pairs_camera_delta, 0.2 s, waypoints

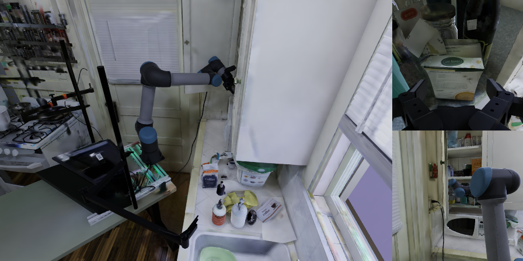R 291 -274 1441, 58 79 -18, -72 40 -56, 85. Camera 1055, 0 -81 -58

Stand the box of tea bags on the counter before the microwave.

position x=+17 y=+19 z=-5 rotation rx=+0.0 ry=+2.1 rz=+1.5 grip=+1
